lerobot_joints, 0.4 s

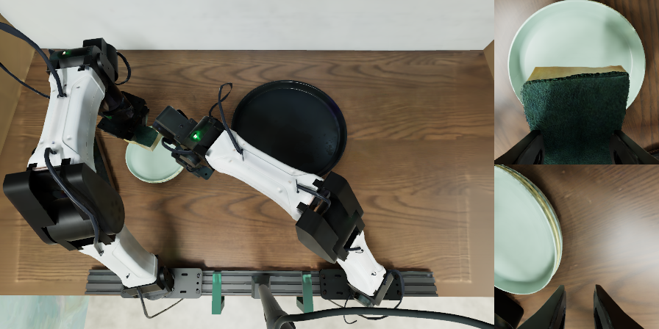R joints 54 129 116 -58 -3 86, 294 176 119, 14 27 -95, -50 -81 -30, 19. L joints 10 112 101 -80 1 -57, 363 316 166, -1 -1 -100, 92 -39 0, 41. Camera 63 36 787, 32 0 -95, 1 -100 0
{"right_j1.pos": 54.2, "right_j2.pos": 129.3, "right_j3.pos": 115.5, "right_j4.pos": -57.8, "right_j5.pos": -2.9, "right_j6.pos": 86.2, "right_grip.pos": 21, "left_j1.pos": 10.3, "left_j2.pos": 111.8, "left_j3.pos": 101.2, "left_j4.pos": -80.1, "left_j5.pos": 1.2, "left_j6.pos": -56.5, "left_grip.pos": 45}

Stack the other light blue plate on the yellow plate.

{"right_j1.pos": 49.2, "right_j2.pos": 115.2, "right_j3.pos": 96.8, "right_j4.pos": -53.8, "right_j5.pos": -4.9, "right_j6.pos": 81.5, "right_grip.pos": 22, "left_j1.pos": 10.3, "left_j2.pos": 111.8, "left_j3.pos": 101.2, "left_j4.pos": -80.1, "left_j5.pos": 1.2, "left_j6.pos": -56.5, "left_grip.pos": 34}
